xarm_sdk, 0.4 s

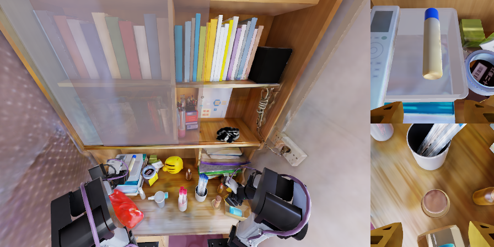R 220 -250 191, 34 49 -80, 82 -57 0, 46. L 330 351 253, 81 -1 -59, 1 -100 3, 41. Camera -95 13 896, 82 -5 -57, -4 -100 2
right.set_servo_cartesian([219.8, -250.5, 191.3, -179.8, -36.9, 55.2])
right.set_gripper_position(423)
left.set_servo_cartesian([329.6, 351.2, 253.1, 177.3, -53.8, 2.7])
left.set_gripper_position(379)

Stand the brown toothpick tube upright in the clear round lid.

finish()
